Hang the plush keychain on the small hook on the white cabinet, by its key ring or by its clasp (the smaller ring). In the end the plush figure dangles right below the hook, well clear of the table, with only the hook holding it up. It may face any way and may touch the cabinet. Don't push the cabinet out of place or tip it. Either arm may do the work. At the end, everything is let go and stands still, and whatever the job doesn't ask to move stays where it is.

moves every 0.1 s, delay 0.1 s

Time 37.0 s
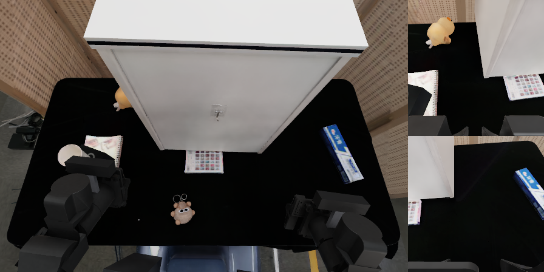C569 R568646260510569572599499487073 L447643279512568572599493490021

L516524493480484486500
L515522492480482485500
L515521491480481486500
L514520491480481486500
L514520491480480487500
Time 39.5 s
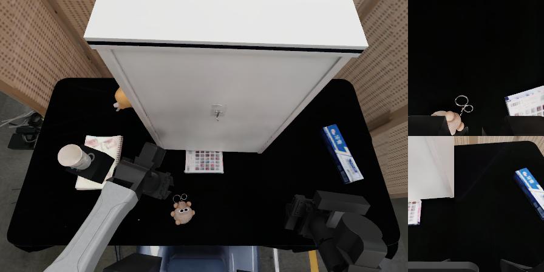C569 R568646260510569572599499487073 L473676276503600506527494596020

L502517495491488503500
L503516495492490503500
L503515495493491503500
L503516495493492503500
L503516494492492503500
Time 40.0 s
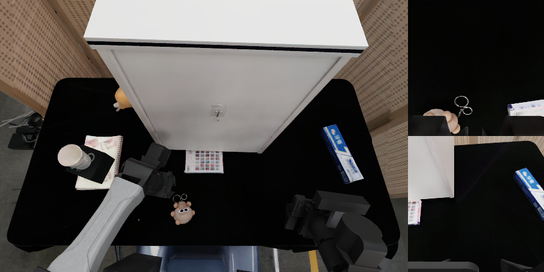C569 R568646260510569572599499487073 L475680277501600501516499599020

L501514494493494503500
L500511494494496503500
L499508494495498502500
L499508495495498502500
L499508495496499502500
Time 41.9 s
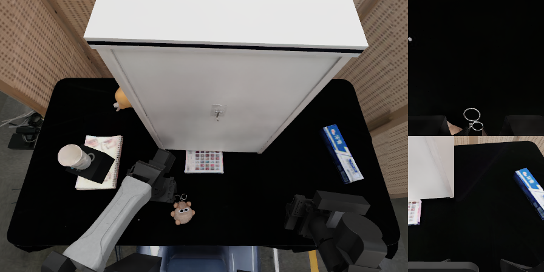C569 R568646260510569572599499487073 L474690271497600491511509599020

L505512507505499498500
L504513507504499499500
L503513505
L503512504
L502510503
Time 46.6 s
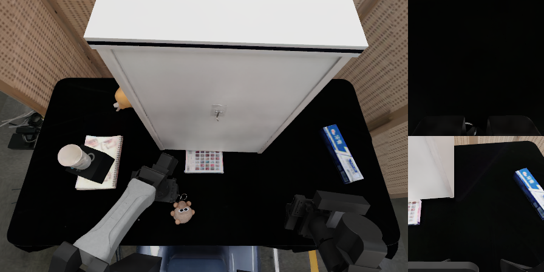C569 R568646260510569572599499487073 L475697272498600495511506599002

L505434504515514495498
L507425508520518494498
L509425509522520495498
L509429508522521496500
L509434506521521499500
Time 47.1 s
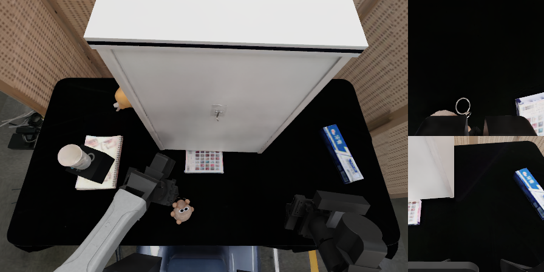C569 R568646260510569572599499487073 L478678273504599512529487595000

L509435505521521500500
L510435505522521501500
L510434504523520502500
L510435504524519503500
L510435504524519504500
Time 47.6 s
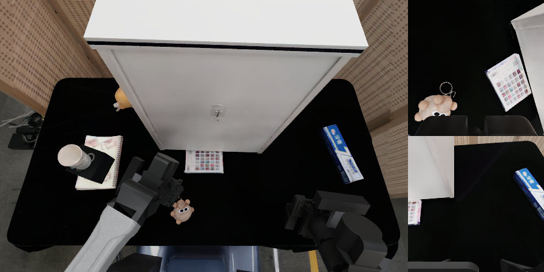C569 R568646260510569572599499487073 L484661275509594532550468580000

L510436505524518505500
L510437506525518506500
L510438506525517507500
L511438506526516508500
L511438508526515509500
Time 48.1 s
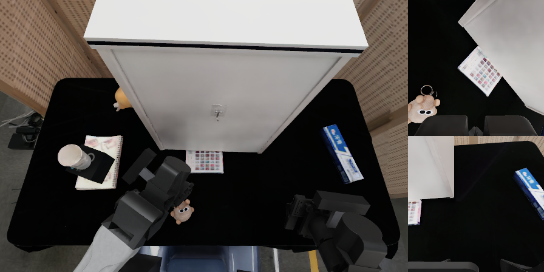C569 R568646260510569572599499487073 L492646276512585551569456557000

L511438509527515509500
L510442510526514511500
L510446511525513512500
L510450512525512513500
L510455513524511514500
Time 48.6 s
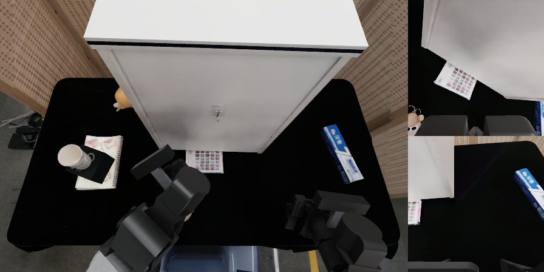C569 R568646260510569572599499487073 L500630278515570570583453530000

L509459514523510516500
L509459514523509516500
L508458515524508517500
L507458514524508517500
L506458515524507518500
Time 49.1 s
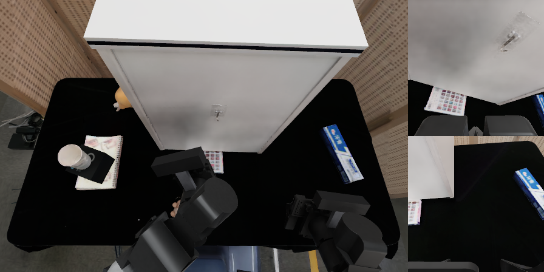C569 R568646260510569572599499487073 L507622281513555582594467507000

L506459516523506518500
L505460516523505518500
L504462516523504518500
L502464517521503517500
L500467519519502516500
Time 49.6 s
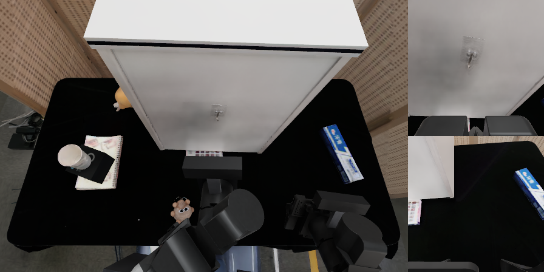C569 R568646260510569572599499487073 L512615286512537592599488492000

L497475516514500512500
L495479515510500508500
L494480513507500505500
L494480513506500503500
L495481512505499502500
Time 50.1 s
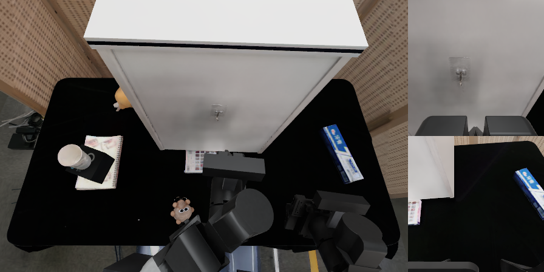C569 R568646260510568572599499487073 L514614290510530595599501489000

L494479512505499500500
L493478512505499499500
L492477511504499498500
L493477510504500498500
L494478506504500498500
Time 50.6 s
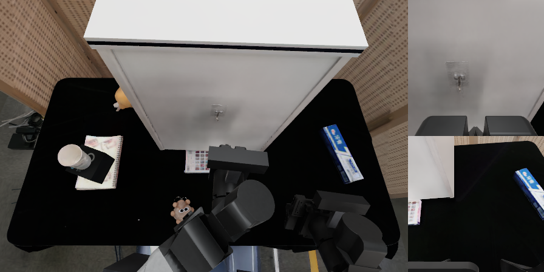C569 R568646260510568572599499487073 L514613294508528596600503490000

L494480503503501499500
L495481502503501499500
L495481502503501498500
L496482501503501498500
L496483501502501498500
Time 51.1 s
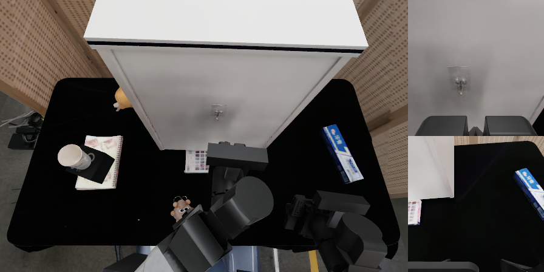C569 R568646260510568572599499487073 L514612295509527596599503490000

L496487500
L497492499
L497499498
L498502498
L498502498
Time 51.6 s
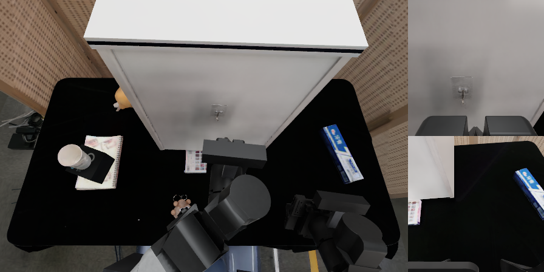C569 R568646260510568572599499487073 L513608296510525596599501489000

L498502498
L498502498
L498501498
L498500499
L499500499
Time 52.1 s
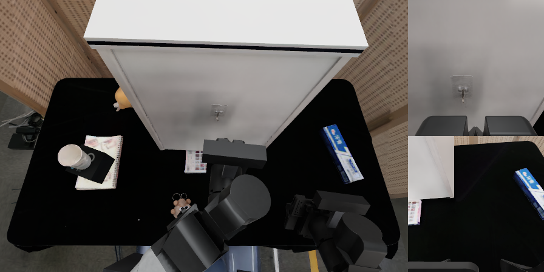C569 R568646260510568572599499487073 L513609296510526596599502489000

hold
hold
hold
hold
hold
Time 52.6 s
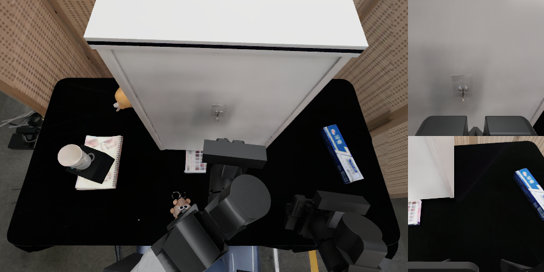C569 R568646260510568572599499487073 L513609296510526596599502489000

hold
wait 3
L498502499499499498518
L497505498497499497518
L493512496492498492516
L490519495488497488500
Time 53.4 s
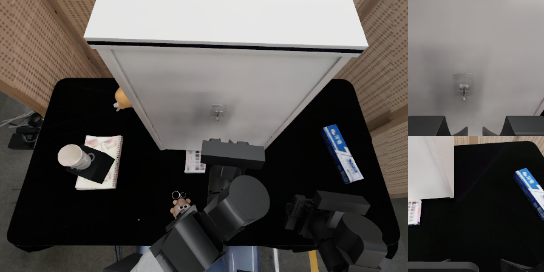C569 R568646260510568572599499487073 L512609295510528596599500490019

L487526494484496484500
L487530492481496482500
L488532490479495481500
L490532489478495481500
L491532488477494481500
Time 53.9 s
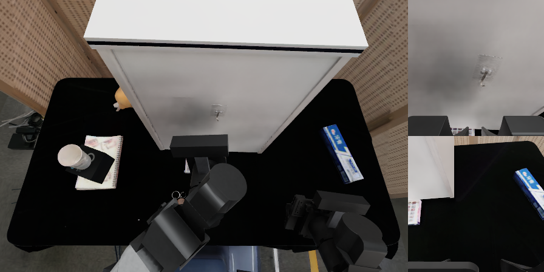C569 R568646260510568572599499487073 L505618293510545589598480499018

L491532487477493482500
L490532486477492482500
L490532486477491483500
L490531486477490484500
L490530486477489484500
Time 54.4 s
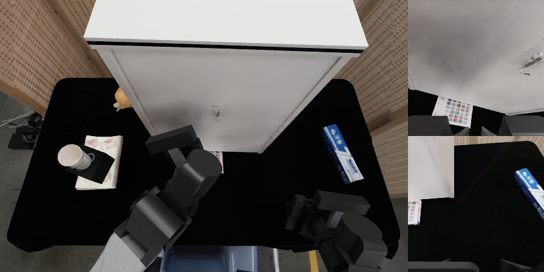C569 R568646260510568572599499487073 L499629290511565576591463518018

L490531486477488485500
L490532486476487486500
L490532486477486487500
L490533487477486488500
L490538487476485490500
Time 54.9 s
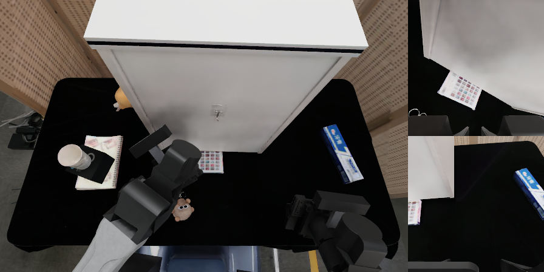C569 R568646260510568572599499487073 L493639287511581558580458543018

L489538487476484490500
L490540489477483492500
L490544489476483493500
L490546490477482495500
L491549492477481496500
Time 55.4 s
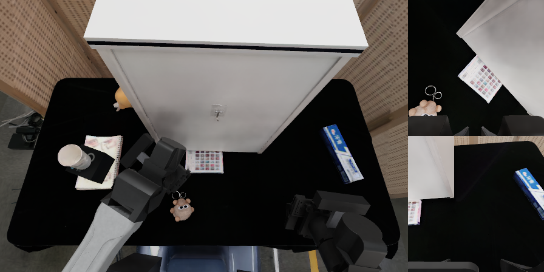C569 R568646260510568572599499487073 L486650282509592538565466568018

L490553492476481498500
L490555492476480499500
L489554493478480500500
L491550494480482501500
L493541496484485501500
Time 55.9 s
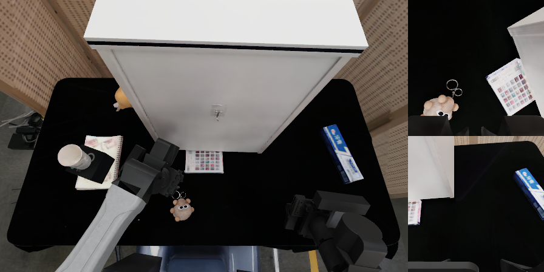C569 R568646260510568572599499487073 L480667278502599515547486587018

L496536498487487501500
L496531498489489501500
L497529498490490501500
L497528499491492501500
L497526500492493501500
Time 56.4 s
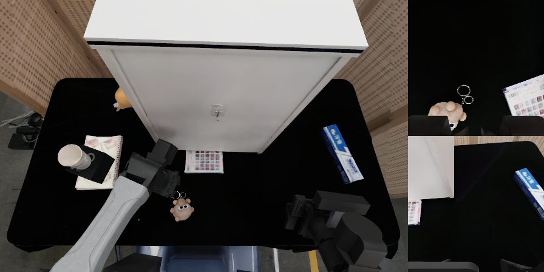C569 R568646260510568572599499487073 L477675277500600504536496593018

L498523501493494501500
L499522501494494501500
L499521501494495501500
L499522501494495501500
L499521502494495501500
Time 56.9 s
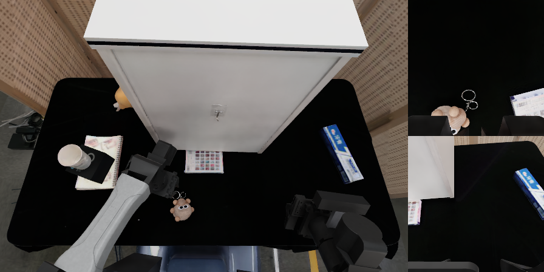C569 R568646260510568572599499487073 L476678276499600500531500595018

L500519502495496501500
L501516502496497501500
L501514502496498501500
L501514502497498500500
L501514502497498500500
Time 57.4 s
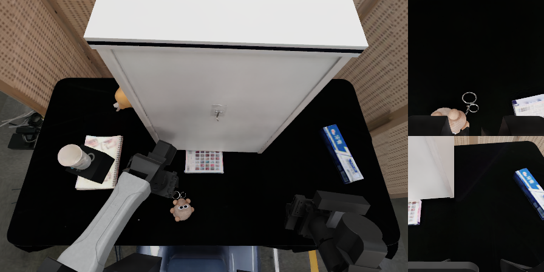C569 R568646260510568572599499487073 L476680276498600498529503596018

L501512502
L501507503
L501503503
L501500502
hold
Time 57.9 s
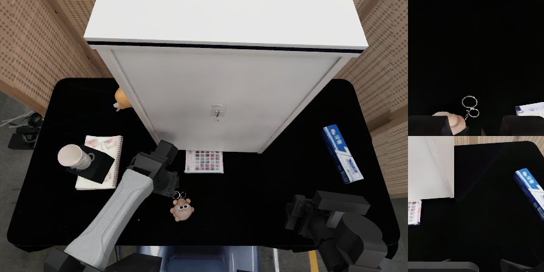C569 R568646260510568572599499487073 L476683276498600496527505596018

hold
hold
hold
L498504500
L497509500
L496518500
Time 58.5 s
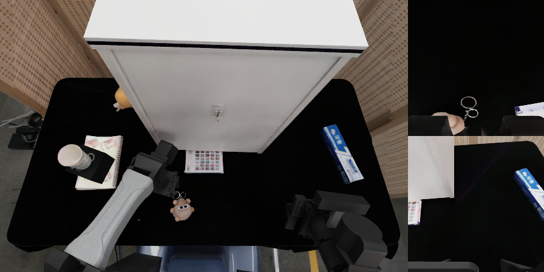C569 R568646260510568572599499487073 L476684276498600495527505596018

L496522501
L498520502
L500518504
L502516505
L502514505
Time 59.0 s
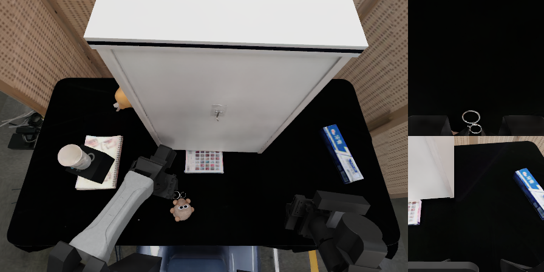C569 R568646260510568572599499487073 L474692275498600495526506596018

L501513504
L501511503
L501509502
L500509501
L500509501
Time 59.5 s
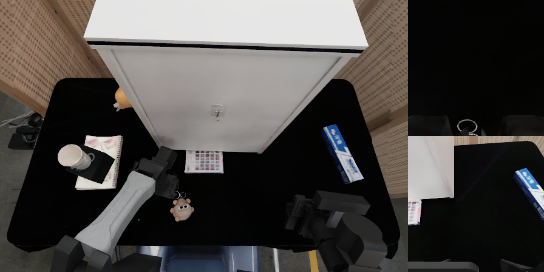C569 R568646260510568572599499487073 L475696276498600496526504596018

L500508500
L500507501
L500505501
L500503501
L500503501
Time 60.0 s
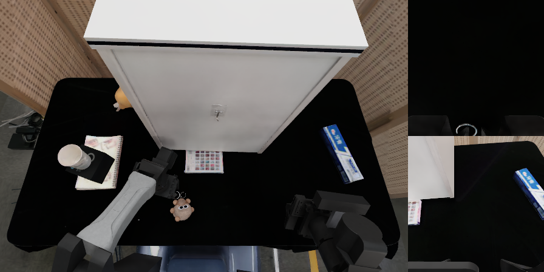C569 R568646260510568572599499487073 L475697276499600496526504596018

L500503501
L500503501
L500503500
L500503500
L500503501
L500503500
L500503500
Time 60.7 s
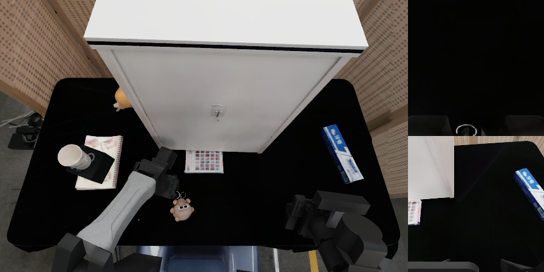C569 R568646260510568572599499487073 L475697276499600496527504596018

L500503500
L500503500
L500503500
L500503500499500501482
L500503500499500501482
L499502496498500501494
L498502494497500501500
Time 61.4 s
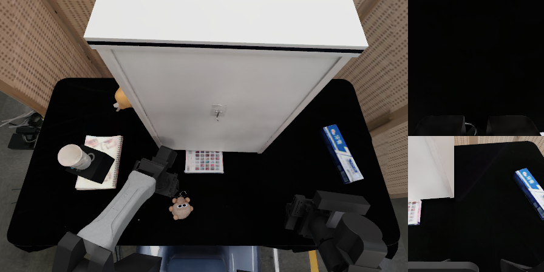C569 R568646260510568572599499487073 L475697278500600498527502596002

L498502494497500502500
L498502494497500502500
L498502494497500501498
L497502494497500501498
L497502494497500502498
L498502494497500502498
L498502494497500501498
L497502494497500501498
L498502494497500501498
L498502494497500502498
L498502494497500502498
L498502494497500501498
L498502494497500501498
L498502494497500501498
L498502494497500502498
L498497494497500502498
L498493493497500501498
L498486493
L498480493
L499473494
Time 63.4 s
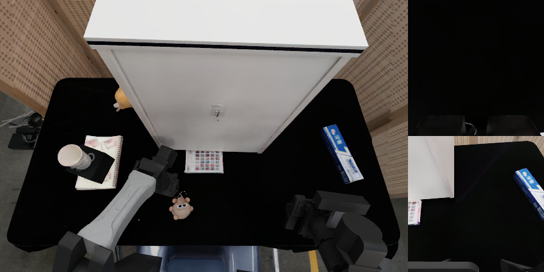C569 R568646260510568572599499487073 L475697277499600496527504596002

L500467496
L501463499
L501461499
L501460498
L501458497
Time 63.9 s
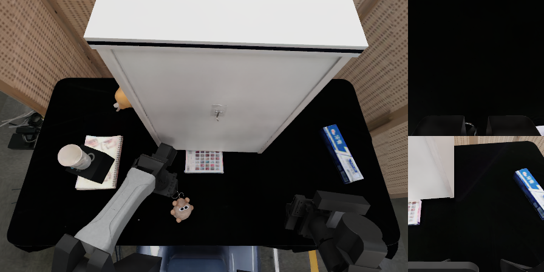C569 R568646260510568572599499487073 L474692276498600492527508596002

L501457497503500499498
L502457498504500499498
L502461498505500499498
L502466498505500499498
L502469498505500498498
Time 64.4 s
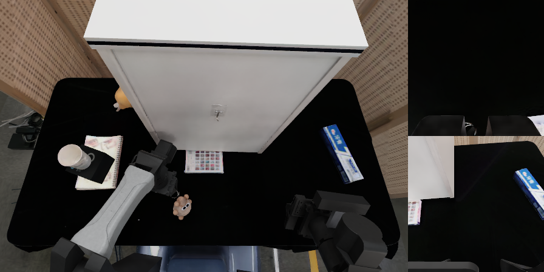C569 R568646260510568572599499487073 L475687276497600491527510596002

L502470500506500498498
L502470501506500498498
L502470501506500498498
L502473502506500498498
L502480501505500499498
